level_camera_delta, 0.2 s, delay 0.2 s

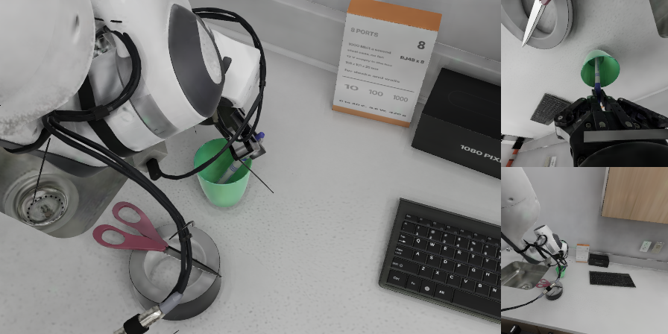R 3 688 536, 39 91 12, -30 0 95, 15. Camera 789, 0 81 59, 100 0 0

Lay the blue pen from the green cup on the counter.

R507456502500500500485
